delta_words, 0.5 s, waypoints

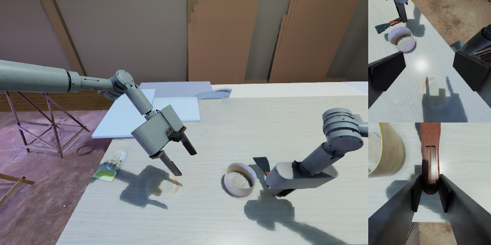R 327 525 275, 0 99 17, 100 0 2, 28. L -6 388 305, 55 77 -34, -52 0 -85, 87. Base. Camera 578, -1 60 80, 100 2 0

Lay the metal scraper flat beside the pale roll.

R down 25 close 28 L open 1 B500500500
